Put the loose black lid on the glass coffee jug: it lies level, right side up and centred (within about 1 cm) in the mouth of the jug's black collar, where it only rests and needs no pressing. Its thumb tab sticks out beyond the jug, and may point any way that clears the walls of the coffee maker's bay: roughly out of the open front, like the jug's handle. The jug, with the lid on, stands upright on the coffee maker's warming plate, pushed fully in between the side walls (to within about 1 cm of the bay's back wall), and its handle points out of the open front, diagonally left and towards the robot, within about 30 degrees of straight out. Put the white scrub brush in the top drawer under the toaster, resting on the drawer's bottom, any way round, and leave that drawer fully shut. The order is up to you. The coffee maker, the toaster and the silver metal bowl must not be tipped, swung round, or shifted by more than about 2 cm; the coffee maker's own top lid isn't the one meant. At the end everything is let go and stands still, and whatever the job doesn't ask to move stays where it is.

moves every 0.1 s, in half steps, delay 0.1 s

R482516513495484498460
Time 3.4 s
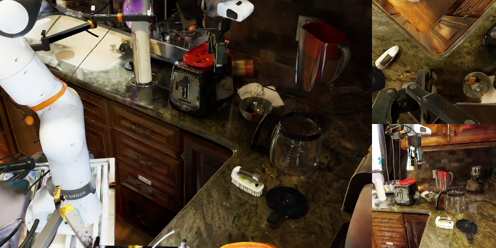C535 R519641518499599514485486598088e404579473

R465530523491470495460
R437552541485448492460
R420566551478432486460
R408576554476422482463
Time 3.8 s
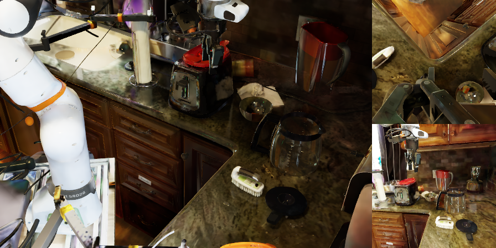C535 R514646522497599510470489595060e403579472

R402578555475416481474
R402578550475416481484
R405578547475414481495
R409578547475414481500
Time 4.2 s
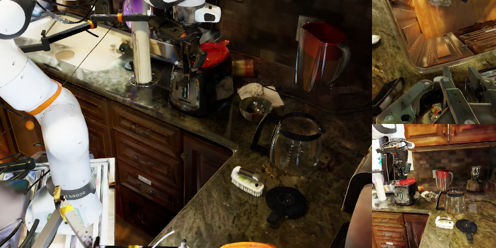C535 R499658533502600498435502576028e397581470

R409578547475414481500
R412578548477414480500
R413578550477414480500
R416576551478414482500
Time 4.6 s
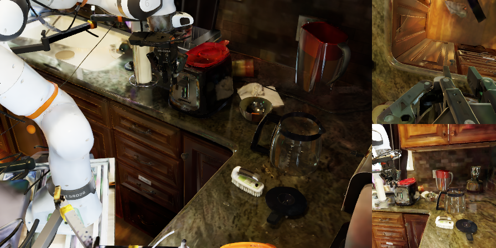C535 R483672543513598488408517536028e393582466

R416574551476414482500
R416574553476414482500
R418574556476414482500
R418578561477414484500
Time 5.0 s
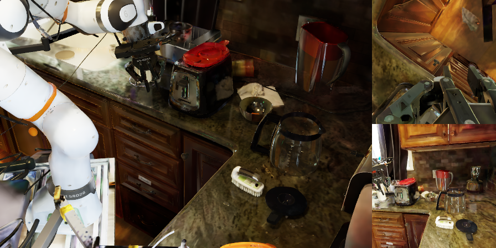C535 R471681551525596485403525498028e392583464

R416582566475412485500
R417594572479416483500
R418604579481418483500
R425616580488428479500
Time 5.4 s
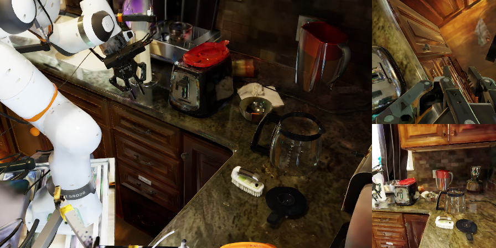C535 R457693560540591489416532456028e394582466

R430626582496436478500
R442636583506452475500
R449644584515464475500
R458634566515478484500
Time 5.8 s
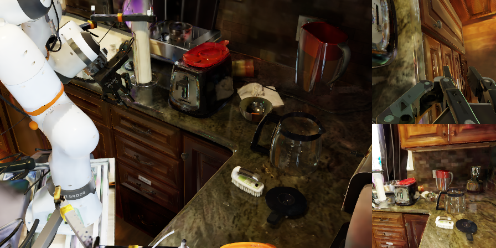C535 R449710570558582501442542431028e400580479

R461612578525488493500e780530658
R463616599536492492500e819578680
R465632614546498489500e793626705
R460664607550502488500e737672731
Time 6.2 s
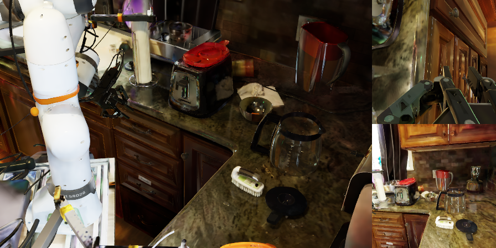C535 R448721578569570517458558430028e423583498

R447690576539502493500
R440698546527504496500
R455650528515504499500
R479588525508504498500
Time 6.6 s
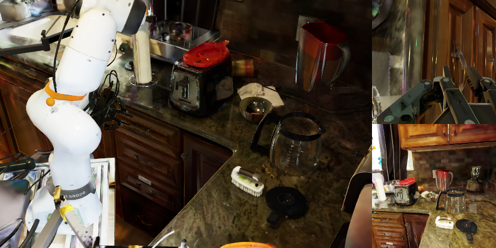C535 R444741588574560532464575444028e446600523

R497538526506504499500
R505506524505502497500
R506496522505502497500
R503496516
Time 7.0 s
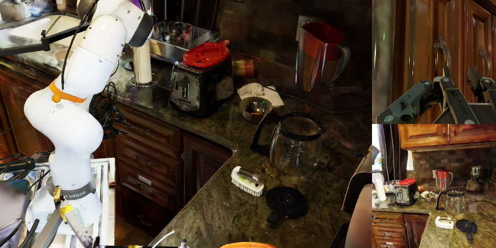C535 R442749590574560531462575446028e450610532

R502498510
R501500506
hold
hold
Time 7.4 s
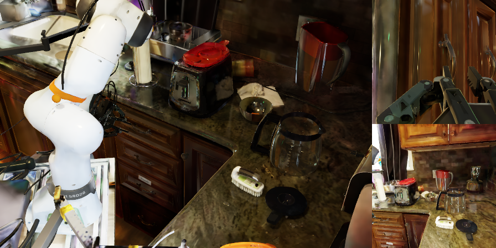C535 R442749591574559532463576447028e449610532

hold
hold
hold
R516514506
R527524510
